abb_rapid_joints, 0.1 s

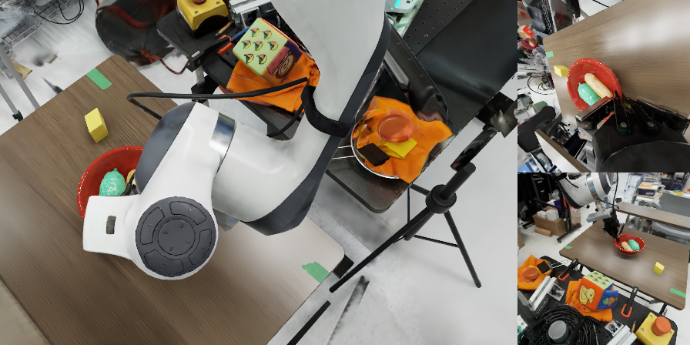R joints 40 50 -27 -101 -8 136 27, 608 82 18, -2 -47 -88, 0 88 -47, 7. Camera 639 383 686, -29 -33 -90, -73 68 -2
MoveAbsJ [40.4,50.0,-26.9,-101.3,-8.3,136.4,26.7], vmax, fine, tool0;
g_MoveTo 6.9;

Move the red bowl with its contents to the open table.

MoveAbsJ [39.7,53.2,-26.6,-98.0,-8.0,137.2,27.2], vmax, fine, tool0;
g_MoveTo 0.3;
